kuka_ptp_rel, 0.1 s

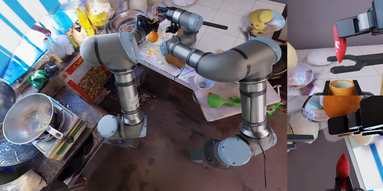R joints -53 -130 -79 17 103 -166, 759 165 351, 63 75 -22, -69 66 29, 11. L joints -77 -122 -111 38 54 10, 746 183 272, 89 -40 -21, -41 -91 -3, 34. Camera -108 3 973, 38 19 -91, 21 -97 -11

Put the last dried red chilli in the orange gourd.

R: PTP_REL {A1 0.00, A2 -0.07, A3 -0.04, A4 0.11, A5 0.00, A6 0.01}
R: GRIP(0.1)
L: GRIP(0.4)
